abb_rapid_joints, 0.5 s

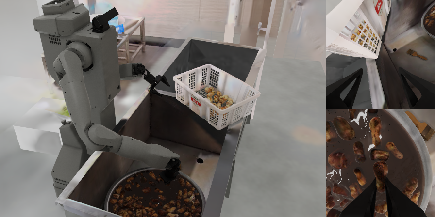R joints -48 -38 80 63 24 35 64, 555 -238 -245, -23 15 -96, 51 86 1, 18. L joints -35 6 5 -145 -42 46 37, 371 251 57, 81 2 -59, -31 -84 -45, 89. Camera 968 -1457 1149, -28 78 -56, 94 34 0
T_ROB_R: MoveAbsJ [-48.3,-38.4,80.4,63.2,23.9,35.1,64.3], vmax, fine, tool0;
T_ROB_R: g_MoveTo 18.3;
T_ROB_L: MoveAbsJ [-34.9,5.9,4.9,-144.8,-41.8,46.2,36.7], vmax, fine, tool0;
T_ROB_L: g_MoveTo 89.1;

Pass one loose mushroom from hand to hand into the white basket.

T_ROB_R: MoveAbsJ [-48.5,-41.7,77.7,66.7,13.1,35.3,69.2], vmax, fine, tool0;
T_ROB_R: g_MoveTo 14.9;
